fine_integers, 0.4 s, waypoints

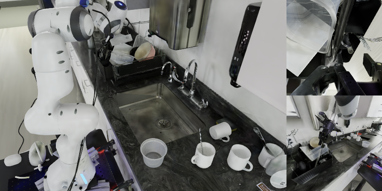R 366 607 268, -9 55 -83, -98 -18 -1, 37. Camera 22 -614 780, 36 73 -59, 90 -44 0
36579,60730,26766,-20688,17174,6226,3696

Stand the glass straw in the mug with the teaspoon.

36108,63179,22743,-20649,17173,6330,3708
